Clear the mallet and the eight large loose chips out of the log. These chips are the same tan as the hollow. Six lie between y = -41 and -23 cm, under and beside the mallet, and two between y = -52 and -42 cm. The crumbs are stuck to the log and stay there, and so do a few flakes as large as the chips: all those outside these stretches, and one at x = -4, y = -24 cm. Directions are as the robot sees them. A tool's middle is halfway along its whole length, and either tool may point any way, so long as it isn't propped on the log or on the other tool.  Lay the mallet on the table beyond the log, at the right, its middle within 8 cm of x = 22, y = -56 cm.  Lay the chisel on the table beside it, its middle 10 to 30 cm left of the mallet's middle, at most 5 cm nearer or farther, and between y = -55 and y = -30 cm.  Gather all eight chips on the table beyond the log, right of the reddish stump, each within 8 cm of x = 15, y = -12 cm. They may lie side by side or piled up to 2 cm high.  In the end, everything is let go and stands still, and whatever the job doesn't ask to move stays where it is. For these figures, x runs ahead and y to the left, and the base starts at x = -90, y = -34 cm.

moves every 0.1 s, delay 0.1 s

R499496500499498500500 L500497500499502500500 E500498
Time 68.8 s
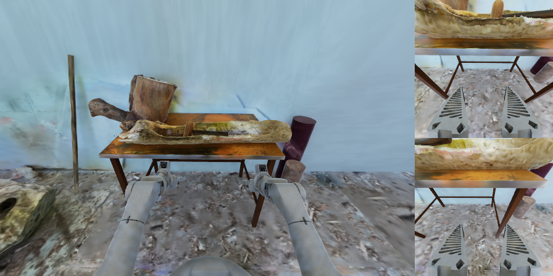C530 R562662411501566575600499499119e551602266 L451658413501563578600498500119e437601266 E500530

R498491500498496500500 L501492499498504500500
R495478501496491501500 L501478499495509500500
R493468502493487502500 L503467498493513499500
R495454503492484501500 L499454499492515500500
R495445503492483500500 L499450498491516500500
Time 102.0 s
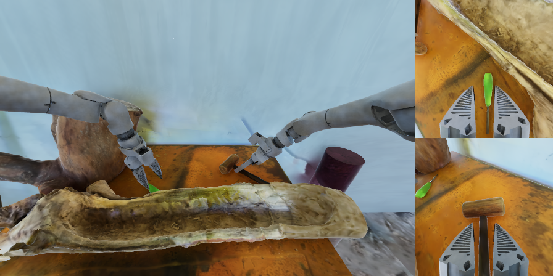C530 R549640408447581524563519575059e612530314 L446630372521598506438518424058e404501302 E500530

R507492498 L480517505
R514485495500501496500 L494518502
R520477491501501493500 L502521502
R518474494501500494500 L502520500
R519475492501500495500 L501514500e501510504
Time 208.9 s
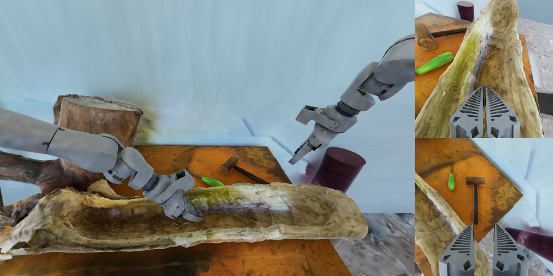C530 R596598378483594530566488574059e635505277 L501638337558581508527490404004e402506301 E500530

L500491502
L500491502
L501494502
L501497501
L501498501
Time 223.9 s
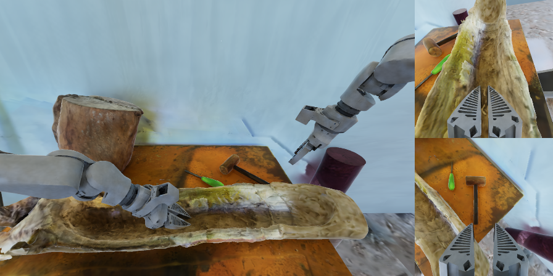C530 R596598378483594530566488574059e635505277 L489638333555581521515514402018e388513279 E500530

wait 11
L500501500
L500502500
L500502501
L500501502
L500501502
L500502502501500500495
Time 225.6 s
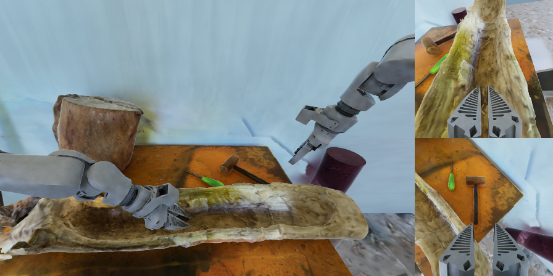C530 R596598378483594530566488574059e635505277 L489638333555581520515513402018e388512280 E500530

L500502502501500500495
L500502502501500500495
L499500504502500500495e501499502
L500500501501500500495
L500498503501500500495
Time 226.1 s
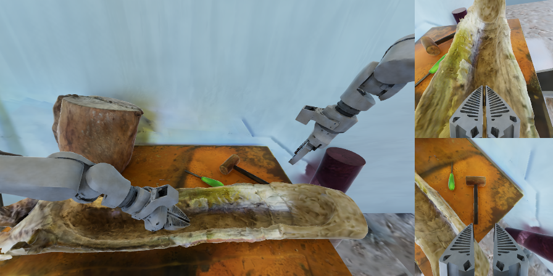C530 R596598378483594530566487574059e635505277 L489639332555581520516514402004e388512280 E500530

L500499503
L500500502
L500500502
L500500502
L500500502501500500509
L500500502
hold
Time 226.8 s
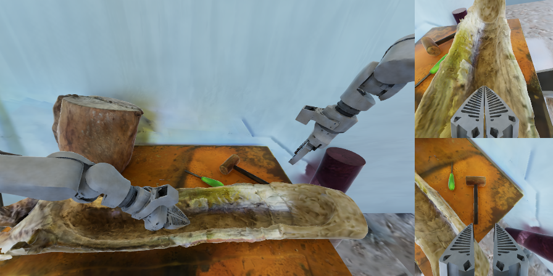C530 R596598378483594530566487574059e635505277 L489639332555581520515514402000e388512280 E500530

hold
L500500502
L500500502
L500500502
hold
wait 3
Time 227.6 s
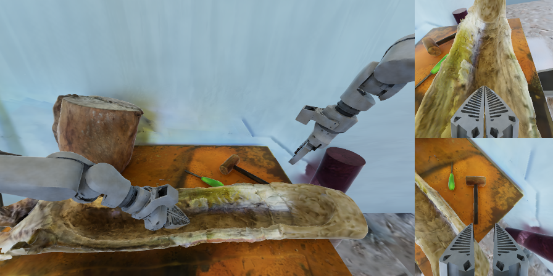C530 R596598378483594530566487574059e635505277 L489639333555581521515515402000e388512280 E500530

L500497500
L500494500
L500493501500500500514
L500494501500500500509
L500497500500500500511
L499500500500500501506
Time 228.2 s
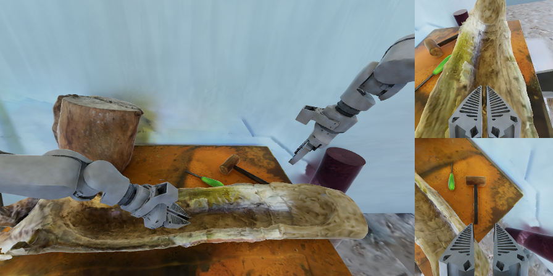C530 R596598378483594530566487574059e635505277 L489636333555581521516515402012e388512278 E500530

L499502499499501501505
L500502499
L500502498
L501501498
hold
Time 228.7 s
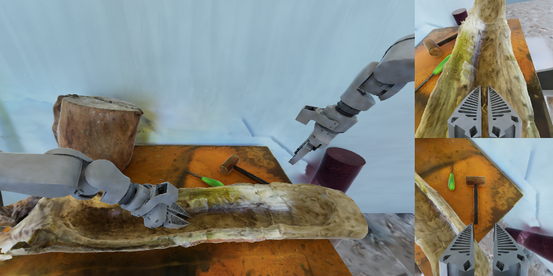C530 R596598378483594530566487574059e635505277 L489637333554581521515515402016e388511279 E500530

hold
hold
hold
hold
L501502501
L501503501
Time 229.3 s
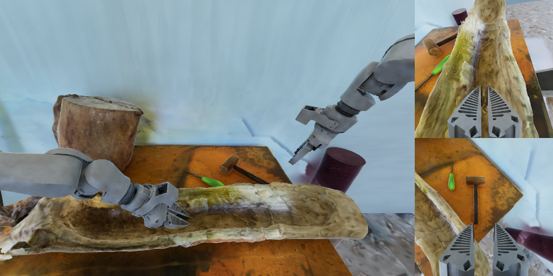C530 R596598378483594530566487574059e635505277 L489637333555581520515514402016e388511279 E500530

L500504500
L500503501
L500502501
L500502501
hold
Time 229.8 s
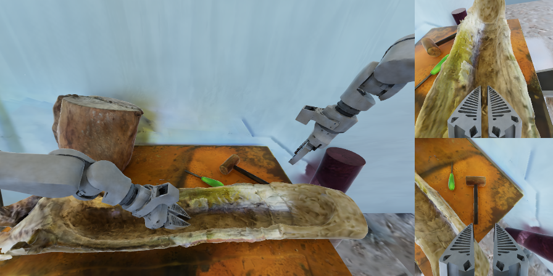C530 R596598378483594530566487574059e635505277 L489638333555581520515514402016e389511280 E500530

L500502501
hold
hold
hold
L500501502
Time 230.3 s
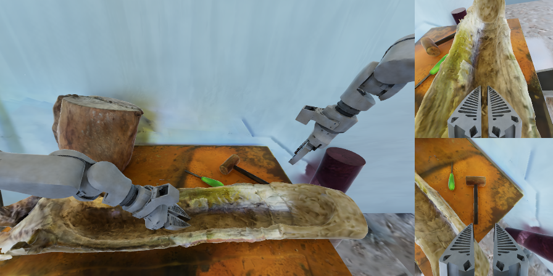C530 R596598378483594530566487574059e635505277 L489638333555581520515514402016e389511281 E500530

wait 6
L500501500
hold
L500502500
hold
hold
hold
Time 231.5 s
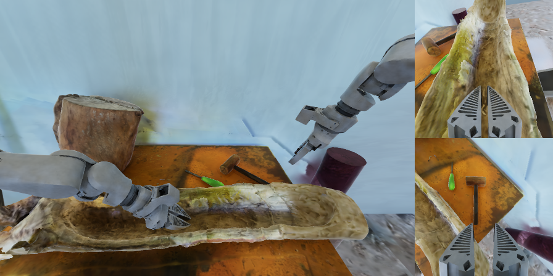C530 R596598378483594530566487574059e635505277 L489638333555581520515514402016e389511281 E500530

hold
hold
hold
L500500500
L500500500
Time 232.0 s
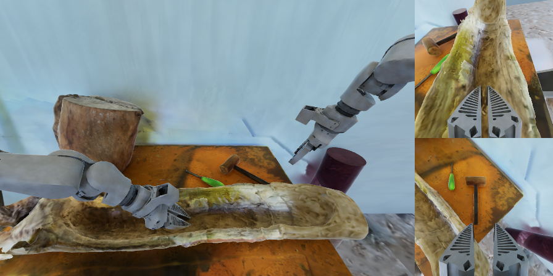C530 R596598378483594530566487574059e635505277 L489638333555581520515514402016e388512280 E500530

hold
hold
hold
hold
hold
hold
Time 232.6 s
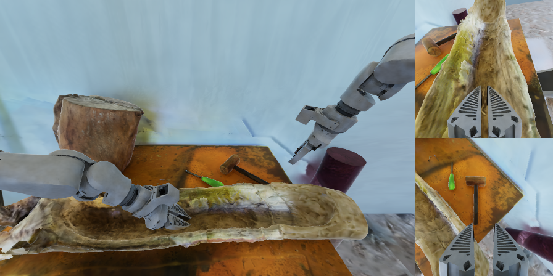C530 R596598378483594530566487574059e635505277 L489638333555581520515514402016e389511280 E500530

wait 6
L499501501500500499500
L499501502
L500500503
L500501502
hold
hold
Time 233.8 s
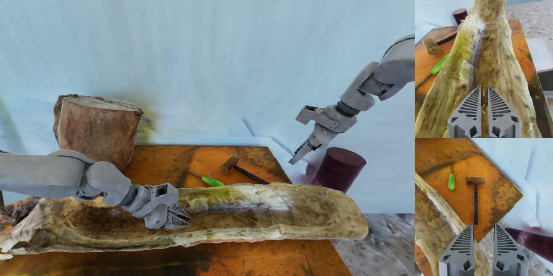C530 R596598378483594530566487574059e635505277 L489638333555581520515514402016e388512280 E500530

L500502500
hold
hold
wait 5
L500501501500500500495
L500502501500499500495
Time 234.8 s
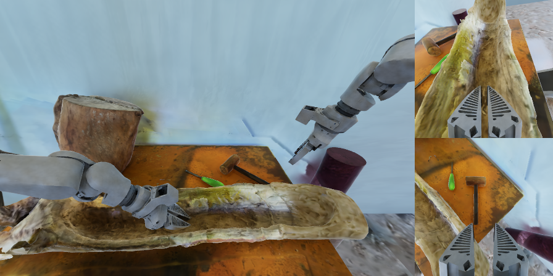C530 R596598378483594530566487574059e635505277 L489638333556581520515514402014e388512280 E500530

L500502501500499500495
L500501500500500500495
L500501499499500500495
L500501499
L500502499
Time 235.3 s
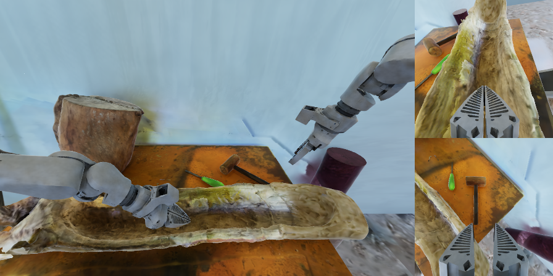C530 R596598378483594530566487574059e635505277 L489638334555581521515515402000e389512281 E500530

L500502498
L499502498
L499502498
L499502499
L499502499
L499502499
L499502498
L499502498
L499502499
L499502499
L499502498
L499502498
L499499499
L499497499
L499494499
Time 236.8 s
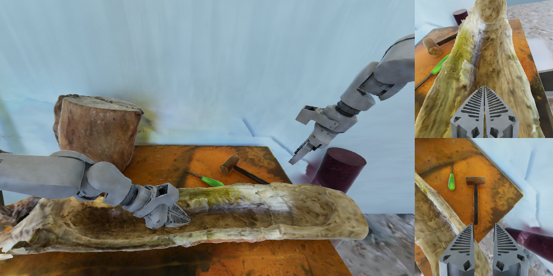C530 R596598378483594530566487574059e635505277 L489638334556581520515514402000e388512280 E500530

L500491500
L496485501
L492481501
L492481507
L495484512502500501500e496505486
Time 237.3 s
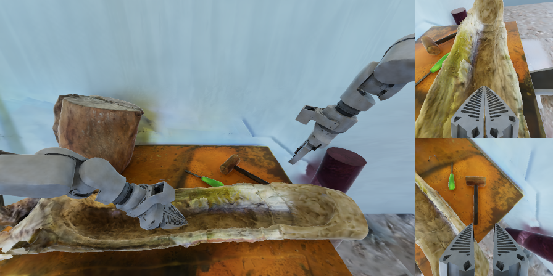C530 R596598378483594530566487574059e635505277 L487634331555581518515512402000e386513273 E500530

L497493507
L498497503
hold
L499499502
L500499502
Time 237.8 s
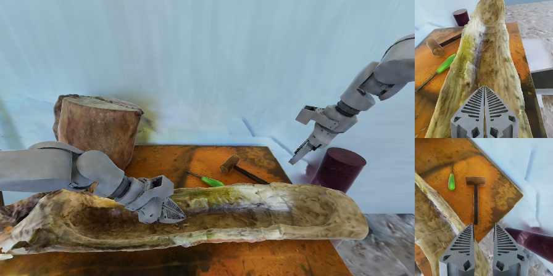C530 R596598378483594530566487574059e635505277 L486631333555582519515513402000e385514270 E500530

hold
hold
hold
L499501500499499502500
L499501500498498504500
L499506494495497508500
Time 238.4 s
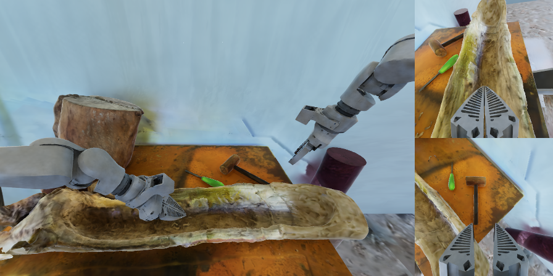C530 R596598378483594530566487574059e635505277 L486631334553582520516513402000e387511273 E500530

L498506494494495512500
L497511489492495515500
L496511489491494517500
L495511490491494517500
L494511492492495517500
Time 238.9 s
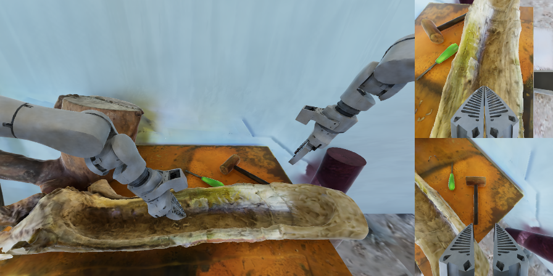C530 R596598378483594530566488574059e635505277 L485631333533593515525507404000e400497293 E500530

L496508495493495517500
L497506496493494517500
L498506497493494517500
L499505498493495517500
L500504498493495517500
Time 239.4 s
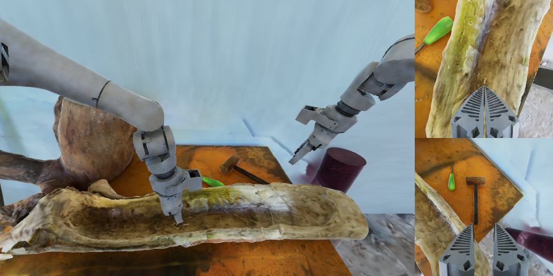C530 R596598378483594530566488574059e635505277 L482635331503600504537502407000e427489312 E500530

L501504498493494517500
L502503498494495515500
L502503497494496513500e557510508
L503502496495497510500
L505502496497498506500
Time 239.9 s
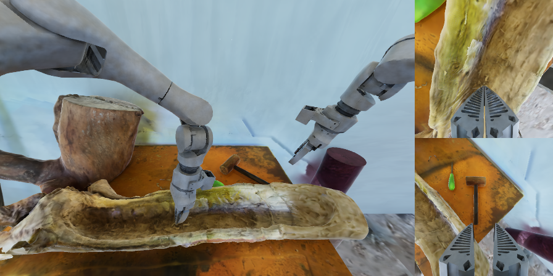C530 R596598378483594530566488574059e635505277 L481636331478597492546503411000e456489319 E500530

L505502495498500502500
L504501496
L504500496
L505500497
L505500497
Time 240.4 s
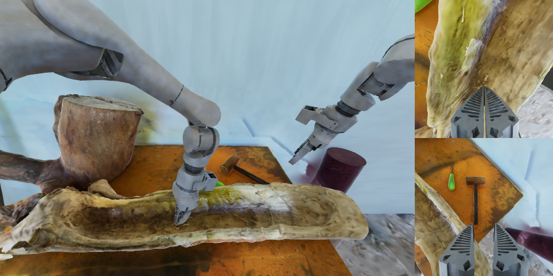C530 R596598378483594530566488574059e635505277 L481636330474596490547503412000e462490319 E500530

L503500498
L502500499
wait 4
L501502499
L501503499500500498500
L502504498500499497500
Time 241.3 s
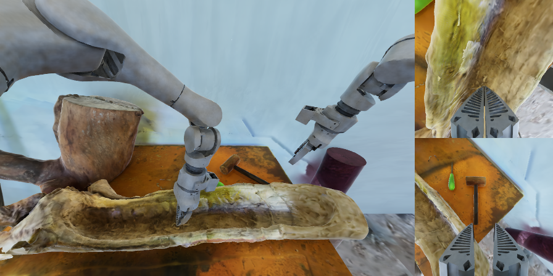C530 R596598378483594530566488574059e635505277 L482637330475596489546502411000e462491319 E500530

L502505499500499497500e496496499
L502505500e501497499
L502504503
L501504503
L501504502
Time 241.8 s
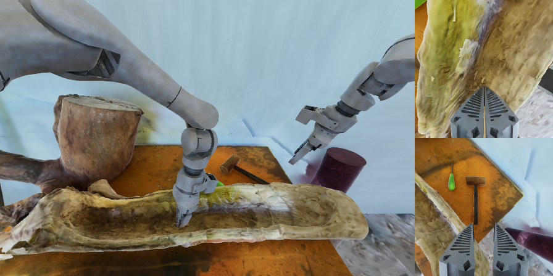C530 R596598378483594530566488574059e635505277 L482638329477597489547501412000e461490319 E500530

L501503502
L501503502e505497498
L501502503e504496498
L502500504
L501500504
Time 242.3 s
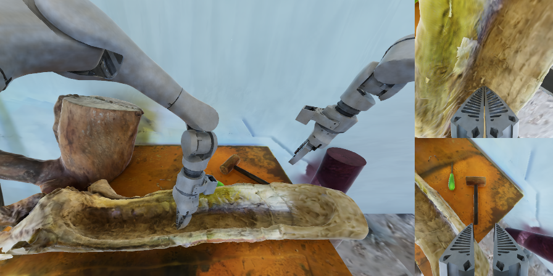C530 R596598378483594530566488574059e635505277 L482639328477597488547501412000e462490319 E500530

L501501503
L501501502
hold
hold
hold
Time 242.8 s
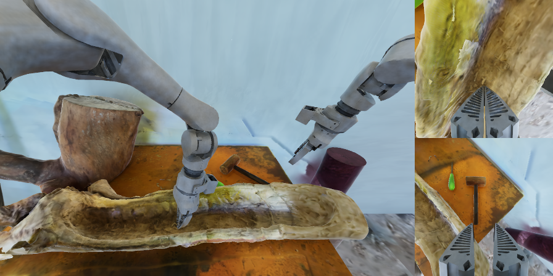C530 R596598378483594530566488574059e635505277 L482639329478597489547501412000e462490319 E500530

hold
L499501501
L499501502
L499501501
L499502501
L499502500
L500502500
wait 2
L502502501e505497498
L504502502e507497498
